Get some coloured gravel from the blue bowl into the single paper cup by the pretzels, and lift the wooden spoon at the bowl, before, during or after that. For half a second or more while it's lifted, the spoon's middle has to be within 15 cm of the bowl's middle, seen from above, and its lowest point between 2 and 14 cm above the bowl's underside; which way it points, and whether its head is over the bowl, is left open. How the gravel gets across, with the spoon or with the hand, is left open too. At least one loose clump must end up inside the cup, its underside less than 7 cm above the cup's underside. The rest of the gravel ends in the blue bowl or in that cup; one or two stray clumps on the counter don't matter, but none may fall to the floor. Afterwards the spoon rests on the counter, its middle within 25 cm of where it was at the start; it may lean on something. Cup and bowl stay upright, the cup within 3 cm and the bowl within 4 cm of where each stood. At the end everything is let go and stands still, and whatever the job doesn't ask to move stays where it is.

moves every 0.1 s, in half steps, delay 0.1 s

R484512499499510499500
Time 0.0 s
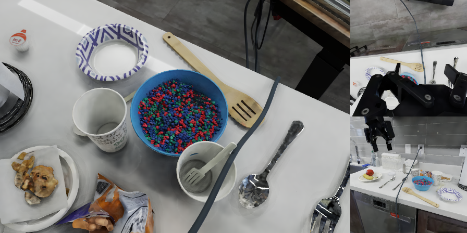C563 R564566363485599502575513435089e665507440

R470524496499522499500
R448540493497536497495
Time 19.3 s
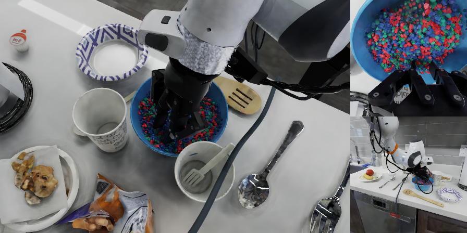C563 R494634308470592473551492415033e592519388

R507500510
R509500508
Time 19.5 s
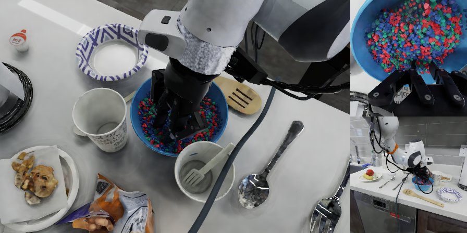C563 R494634308470591473552492415033e592519388

R509500508
R509500508
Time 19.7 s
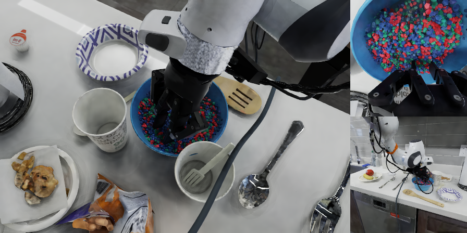C563 R494634308470591473552492415033e592519388

R509500508
R509500508
R510496510
R513494513500496500500
R514496514500496497500
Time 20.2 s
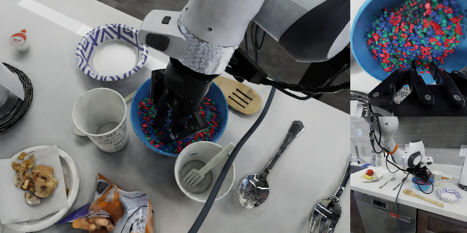C563 R494634308469591473552492415033e592519388

R514498514500494497500
R514496514
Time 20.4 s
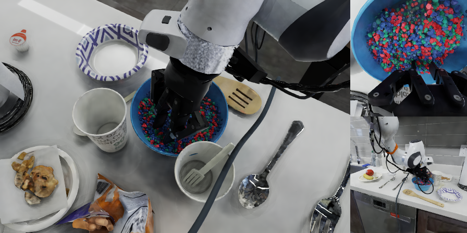C563 R494634309470591472553492416033e591519389

R513496510
R511494508
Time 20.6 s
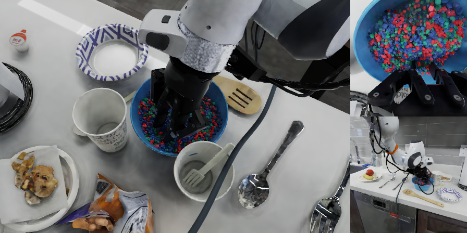C563 R494634309470591472554492416033e591519389

R511494508
R511494508
